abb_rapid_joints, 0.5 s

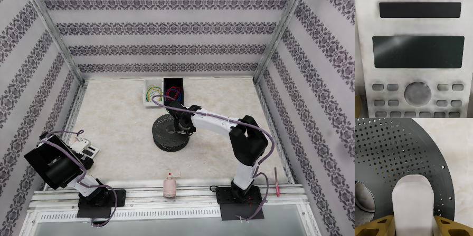R joints 43 102 73 -44 15 40, 310 -68 89, 38 1 -92, 1 -100 0, 29. L joints 48 85 39 -40 13 72, 181 441 14, 19 -10 -98, -44 -90 1, 92. Camera -193 -11 916, 57 -3 -82, -3 -100 1
T_ROB_R: MoveAbsJ [43.2,102.0,73.0,-43.5,14.9,40.2], vmax, fine, tool0;
T_ROB_R: g_MoveTo 28.8;
T_ROB_L: MoveAbsJ [48.3,85.0,39.1,-40.3,12.8,71.9], vmax, fine, tool0;
T_ROB_L: g_MoveTo 92.5;

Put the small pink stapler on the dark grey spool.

T_ROB_R: MoveAbsJ [43.5,101.9,71.8,-42.1,16.5,41.1], vmax, fine, tool0;
T_ROB_R: g_MoveTo 17.3;
T_ROB_L: g_MoveTo 92.8;
